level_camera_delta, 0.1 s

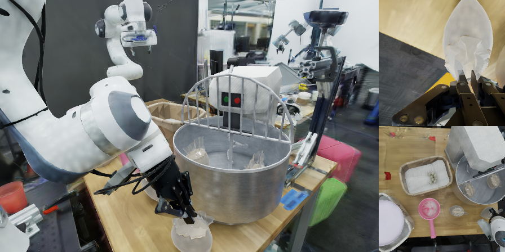R -15 369 315, 44 88 -17, 36 0 93, 14. Camera 508, -2 40 92, 100 4 0

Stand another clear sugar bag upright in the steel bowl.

R497463500500499500486
